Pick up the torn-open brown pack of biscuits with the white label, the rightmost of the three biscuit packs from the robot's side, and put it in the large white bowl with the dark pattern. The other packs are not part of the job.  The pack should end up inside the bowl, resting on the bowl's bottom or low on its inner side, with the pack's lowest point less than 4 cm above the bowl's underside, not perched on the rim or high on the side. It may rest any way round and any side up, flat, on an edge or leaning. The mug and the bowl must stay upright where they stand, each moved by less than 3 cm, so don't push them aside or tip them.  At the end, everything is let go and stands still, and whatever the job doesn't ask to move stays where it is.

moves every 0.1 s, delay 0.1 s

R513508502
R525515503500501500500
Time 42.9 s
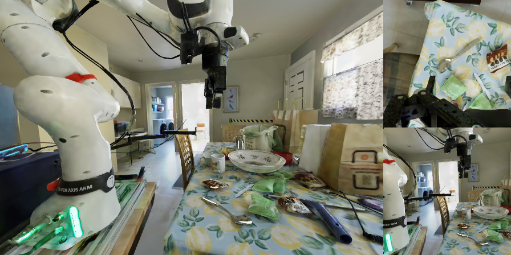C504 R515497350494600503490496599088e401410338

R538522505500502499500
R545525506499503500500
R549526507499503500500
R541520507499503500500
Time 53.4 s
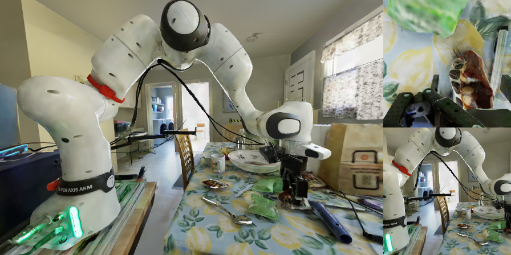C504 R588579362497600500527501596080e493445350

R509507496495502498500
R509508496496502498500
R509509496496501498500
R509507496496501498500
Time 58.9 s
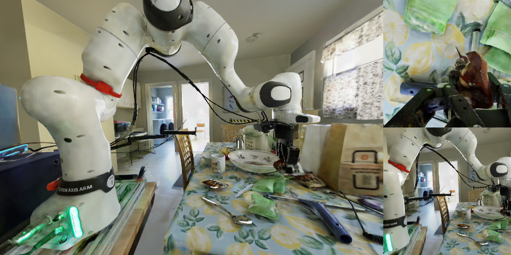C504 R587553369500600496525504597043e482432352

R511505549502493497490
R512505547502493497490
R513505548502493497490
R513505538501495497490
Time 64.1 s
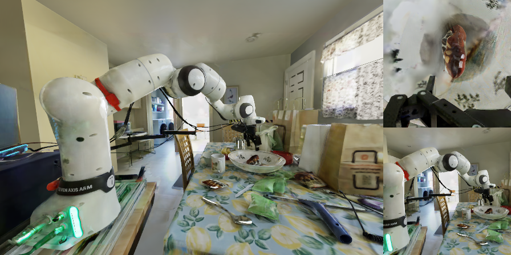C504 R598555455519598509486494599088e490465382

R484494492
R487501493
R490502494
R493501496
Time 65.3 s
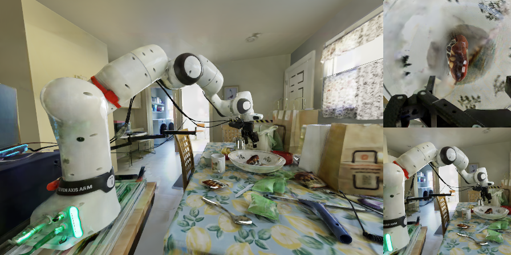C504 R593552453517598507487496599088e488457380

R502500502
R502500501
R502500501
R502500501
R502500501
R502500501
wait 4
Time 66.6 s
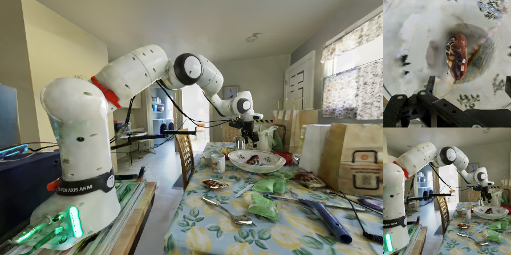C504 R593552453517598507487495599088e488457381

done
